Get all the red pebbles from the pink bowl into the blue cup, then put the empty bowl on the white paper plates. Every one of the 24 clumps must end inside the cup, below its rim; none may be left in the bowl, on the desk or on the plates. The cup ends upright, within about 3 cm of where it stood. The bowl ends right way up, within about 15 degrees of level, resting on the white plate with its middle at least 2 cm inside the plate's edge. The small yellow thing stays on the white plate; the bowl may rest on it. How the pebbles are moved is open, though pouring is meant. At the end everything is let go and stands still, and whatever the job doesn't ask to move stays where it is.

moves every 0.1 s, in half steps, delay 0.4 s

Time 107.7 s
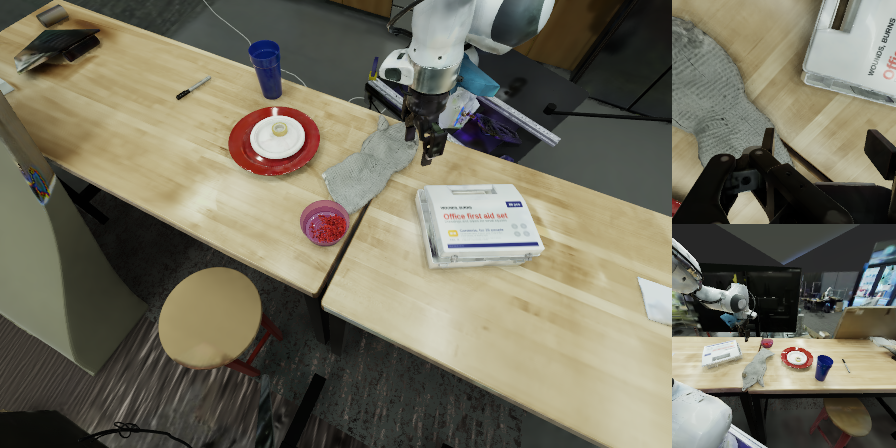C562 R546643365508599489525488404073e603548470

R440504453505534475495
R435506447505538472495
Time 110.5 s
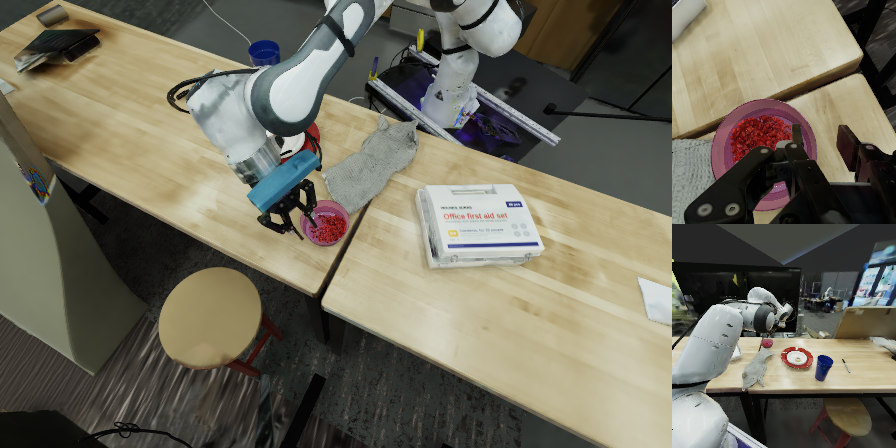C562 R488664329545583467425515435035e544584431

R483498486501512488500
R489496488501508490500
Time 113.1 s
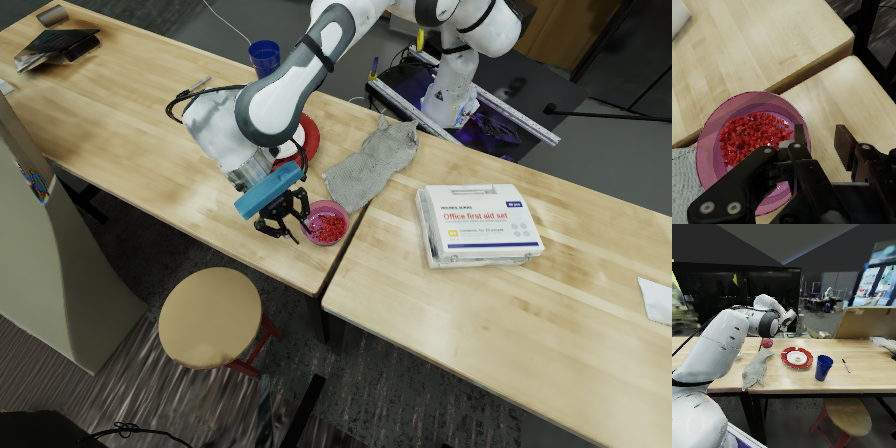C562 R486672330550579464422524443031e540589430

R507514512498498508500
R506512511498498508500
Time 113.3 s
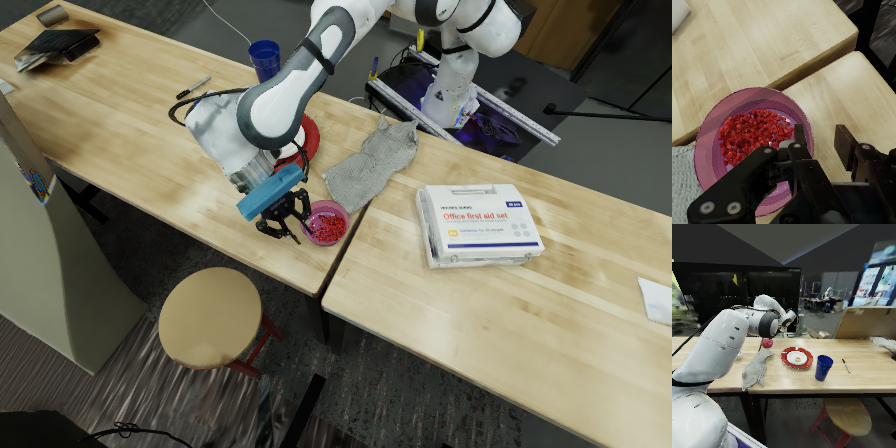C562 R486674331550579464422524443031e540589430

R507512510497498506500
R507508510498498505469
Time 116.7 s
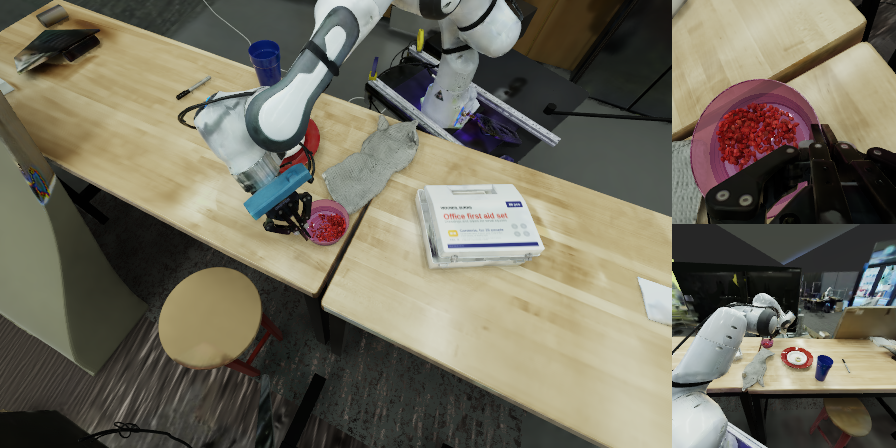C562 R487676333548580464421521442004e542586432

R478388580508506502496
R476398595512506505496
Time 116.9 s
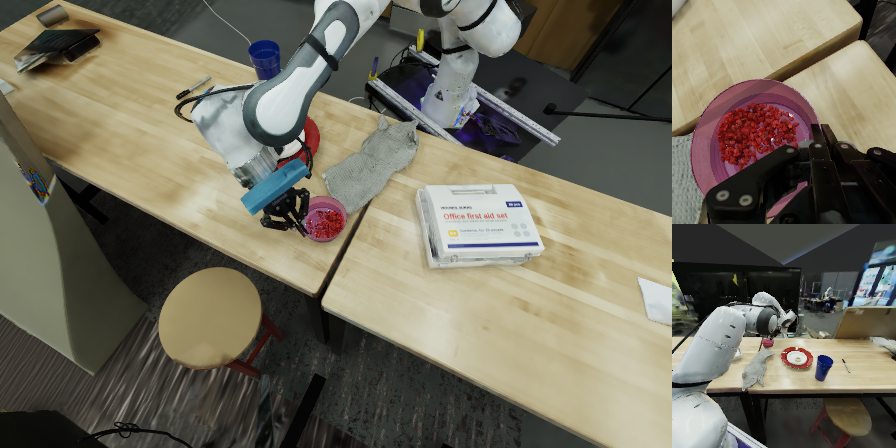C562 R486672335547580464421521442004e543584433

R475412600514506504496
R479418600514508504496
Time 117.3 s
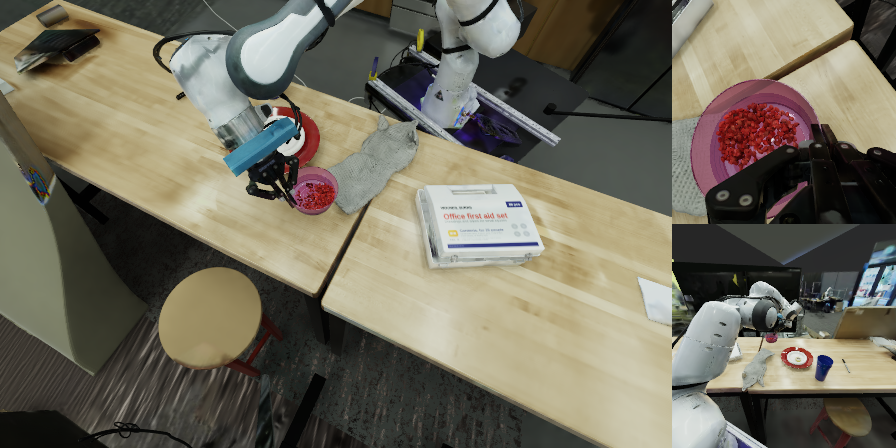C562 R479655347544583465420519443004e545577439

R494446569511506503496
R494448574514506504496
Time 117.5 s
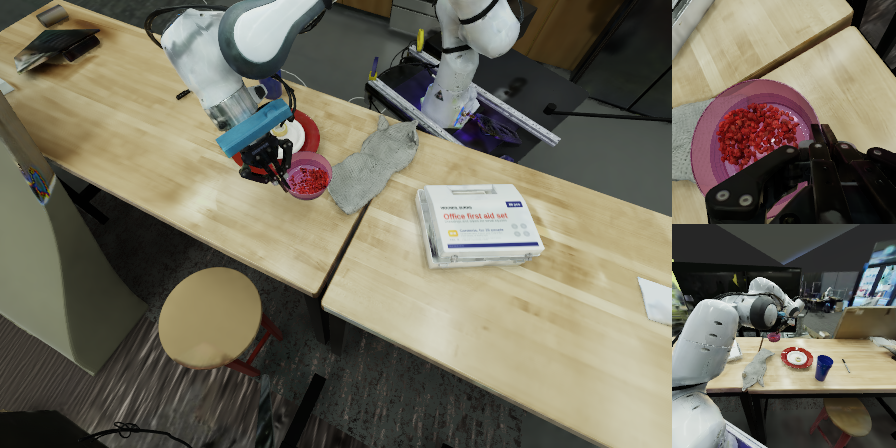C562 R475650354542584467419519445004e546574441

R489446584514506504496
R493448570511506503496
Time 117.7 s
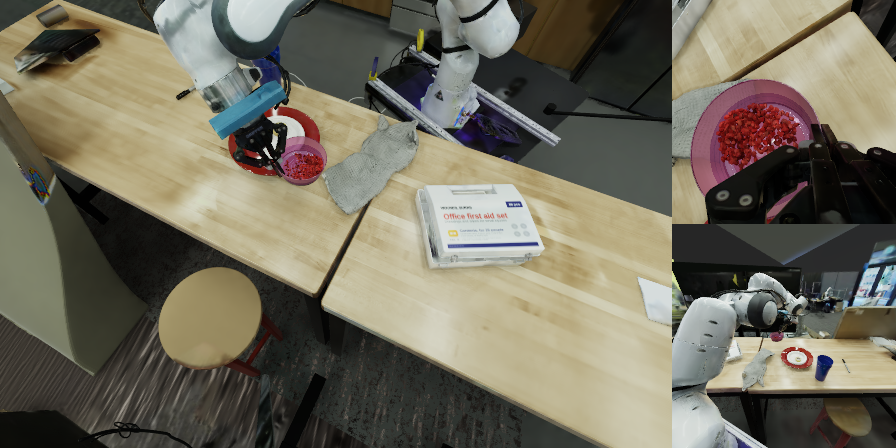C562 R473647359541585468418519446004e547573443

R492448573511506503496
R489450576512506505496
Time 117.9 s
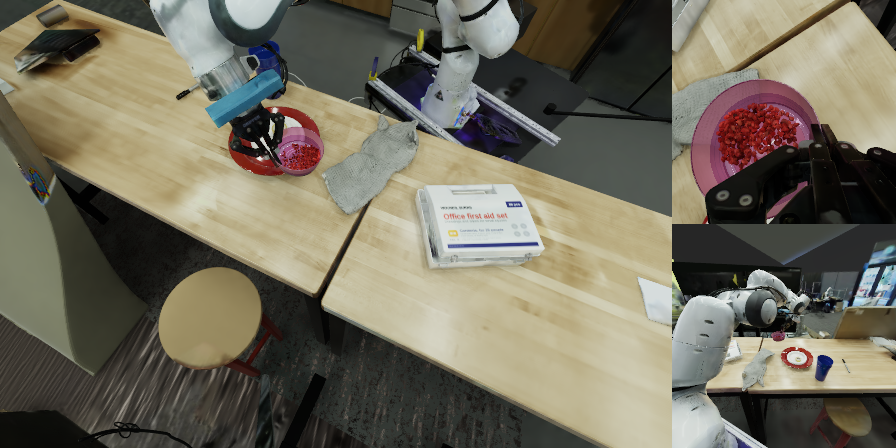C562 R471645365539587471417519447004e547571445

R485450586515506506496
R491454571512504505496
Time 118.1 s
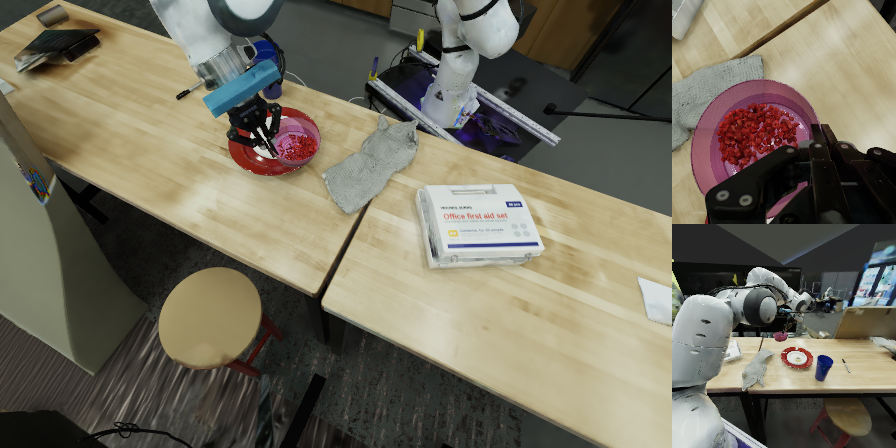C562 R469643371538588473417520448004e548570446

R489454572512504505496
R486454576513504507496
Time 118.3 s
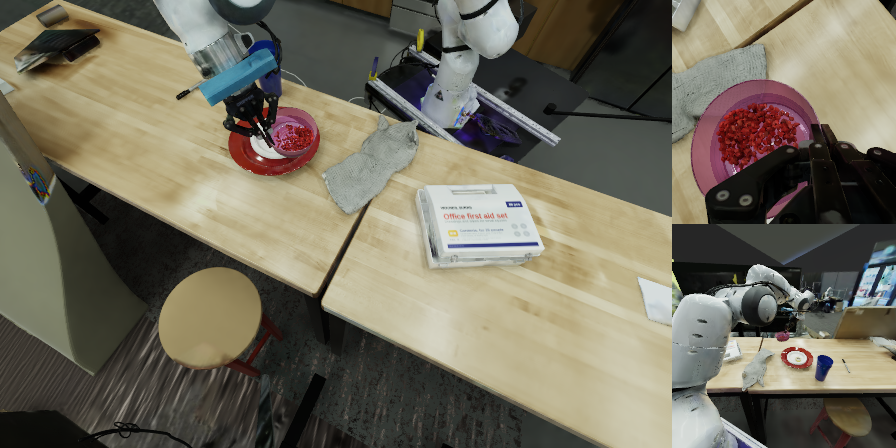C562 R467641376536590474416520450004e548569447

R482454585514504508496
R488456570511502508496
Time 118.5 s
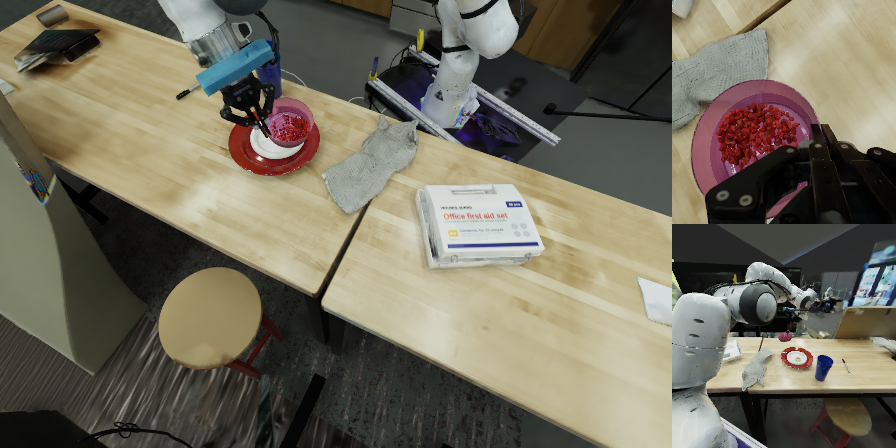C562 R465640380535591476415520451004e549568448

R487456573513502507496
R485458577513502507496
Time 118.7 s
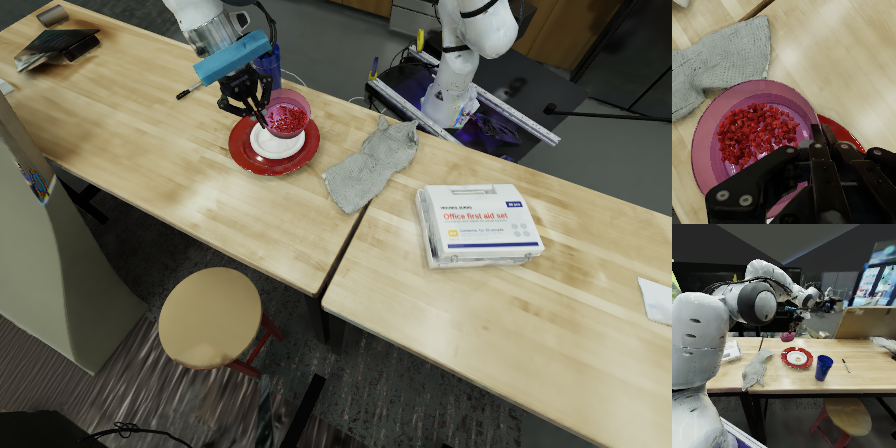C562 R463638386533592479414520453004e549568450

R480458584515502508496
R485460569513502507496
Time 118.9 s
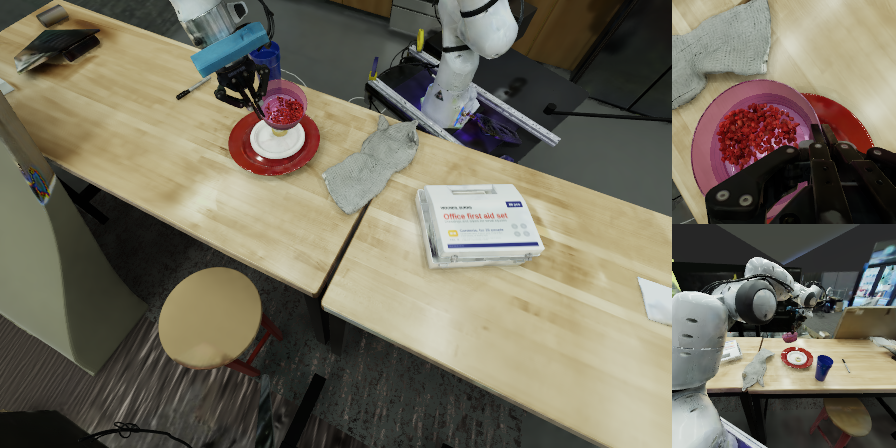C562 R461637392531593482413520454004e550567451

R482460571513502507496
R479460575514502508496
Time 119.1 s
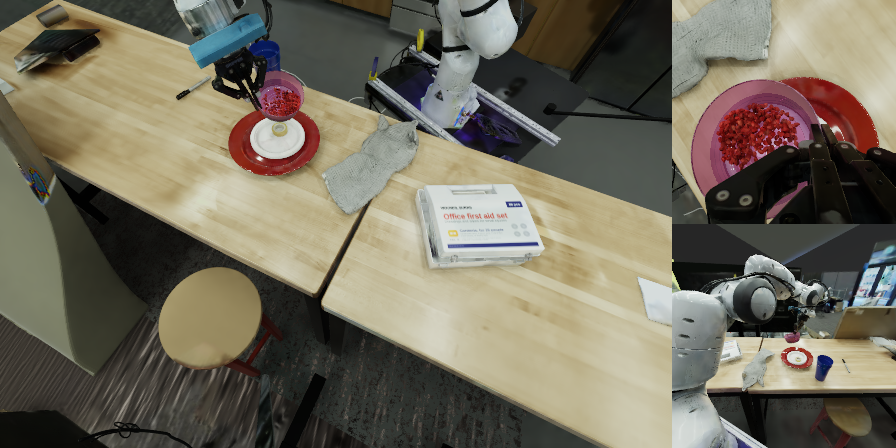C562 R459635398529595485412520456004e550566452

R474458582516504509496
R480460568514502508496
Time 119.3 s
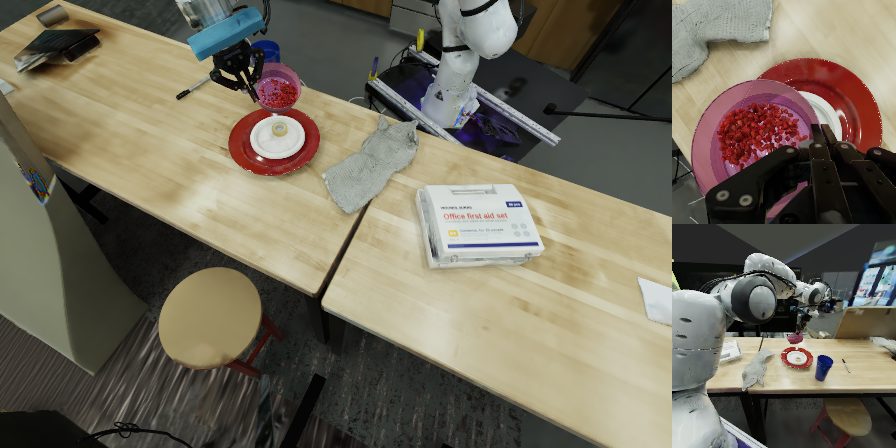C562 R456635405527596488412520457004e550566453

R480462568514502508496
R478462573515502510496
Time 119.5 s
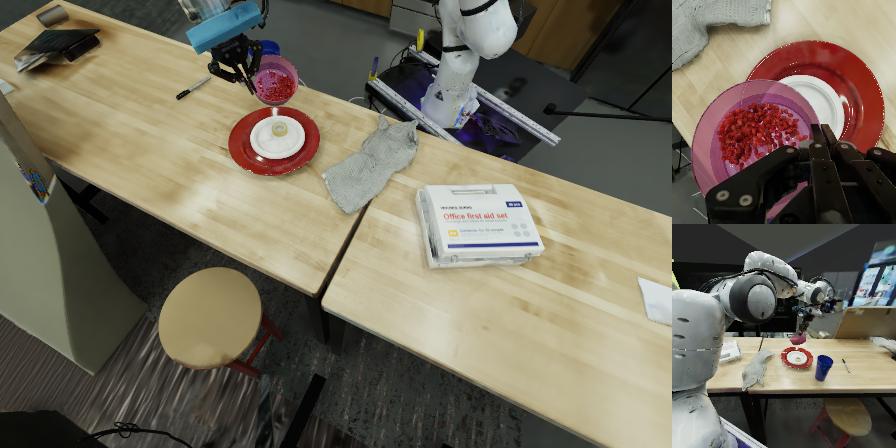C562 R454634410525596492411520459004e550565454

R474464582517504511496
R477464567514502508496
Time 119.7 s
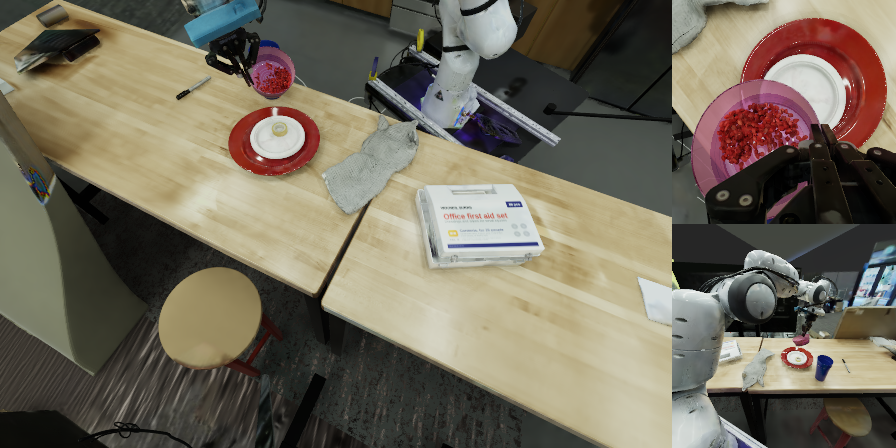C562 R452633416523597495410519460004e550565455

R475466568515502510496
R470468571516502512496
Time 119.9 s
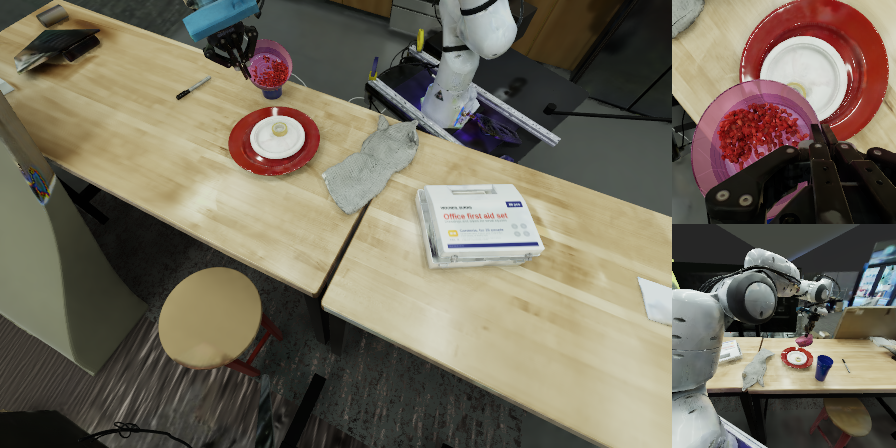C562 R451633420522598498410519461004e550565455

R466470580518502513496
R471470564513502511496
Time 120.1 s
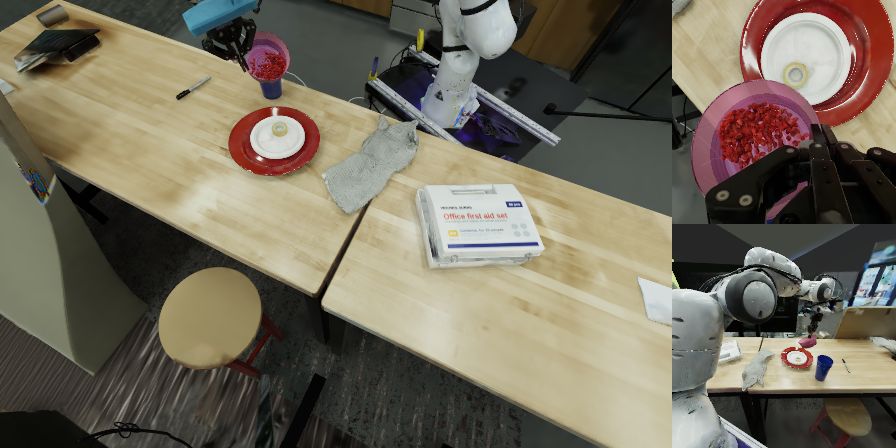C562 R448632428519598503409519463004e550565456

R467474566514502513496
R463476570517502514496
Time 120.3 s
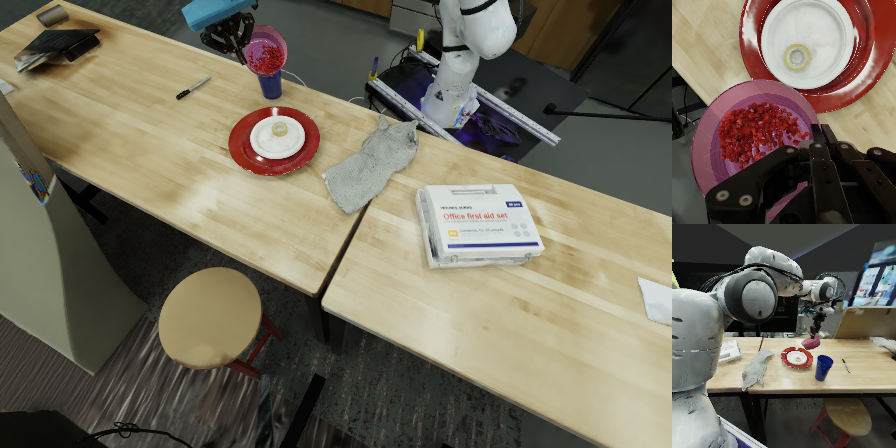C562 R447631432518598506409519464004e550565456

R459478579520502516496
R466480564516502512496
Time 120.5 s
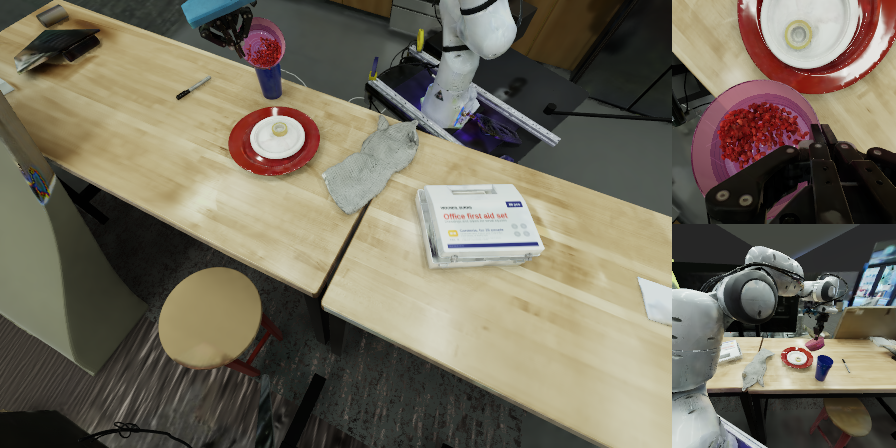C562 R444631439516598512408519466004e550565457

R465486565516502512496
R465490565516502512496
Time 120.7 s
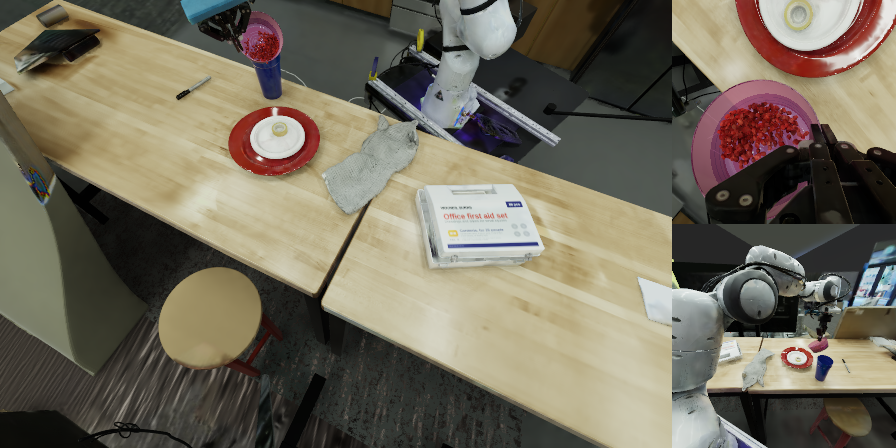C562 R442630445514598516407518468004e550565458

R465492565517500514496
R474492544512500509496
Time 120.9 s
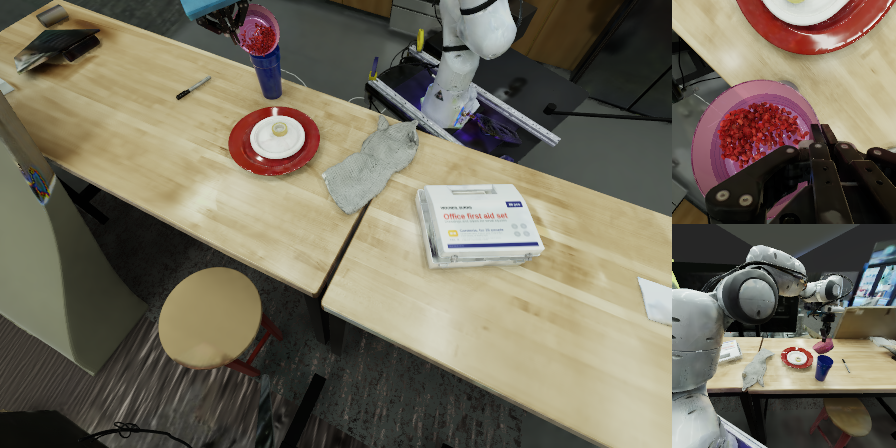C562 R440630449512597519407517469004e550565458

R479492537509500509496
R480490531509500509496
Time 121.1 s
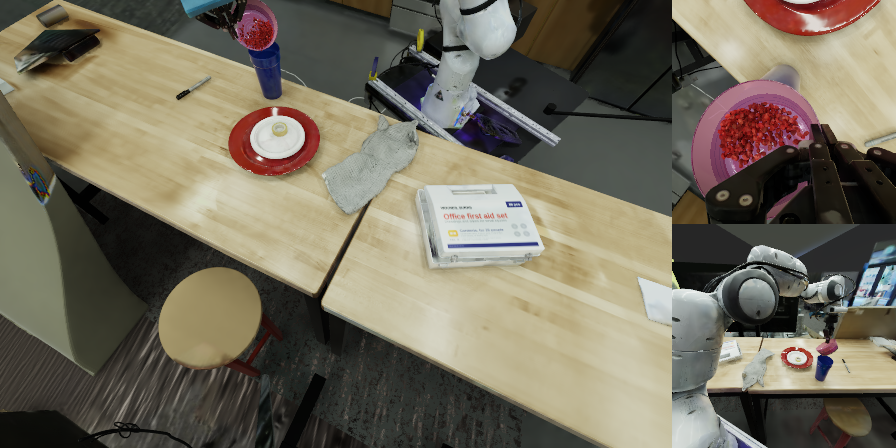C562 R438629454510597523406517471004e550565458

R480490531509500509496
R483490527507500510496
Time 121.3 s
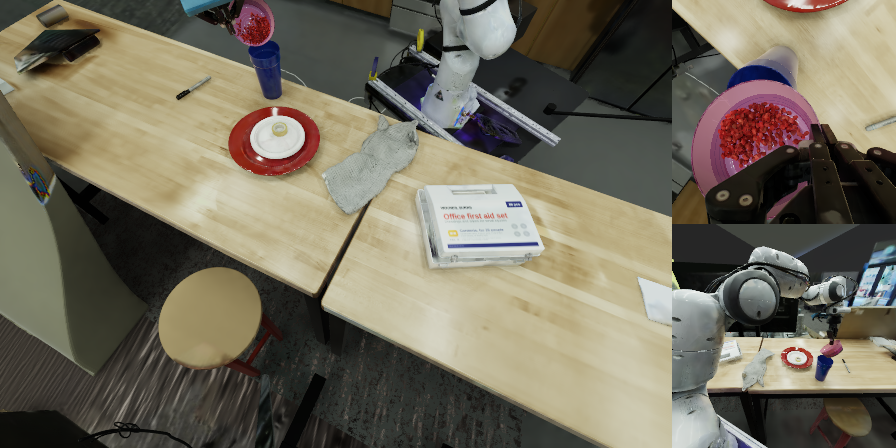C562 R436630461508596528405516472004e549565459

R485490522507500508496
R485490519505500509496
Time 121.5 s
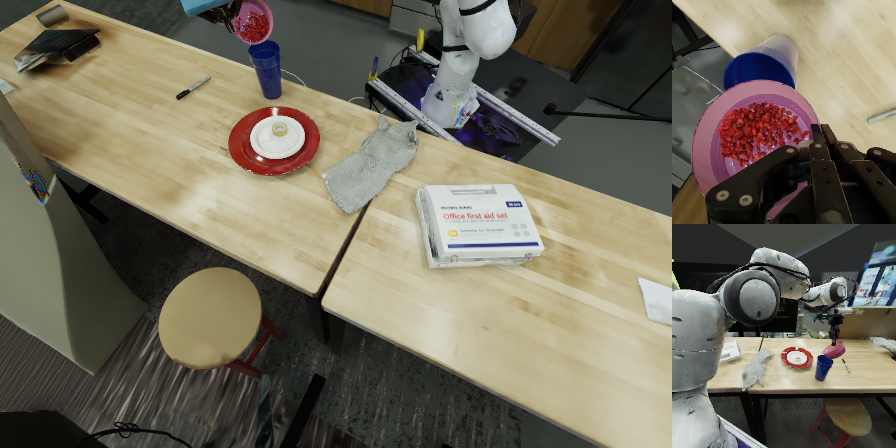C562 R435630463507595531405516472004e549565459

R486488517505500509496
R486490517505500509496
